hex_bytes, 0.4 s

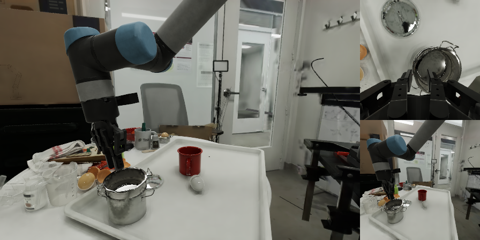R -161 179 410, 18 98 -1, 76 -15 -64, 26. Camera 309, 0 18 98, 100 0 0

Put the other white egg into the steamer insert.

9208D261E8667F35F257D
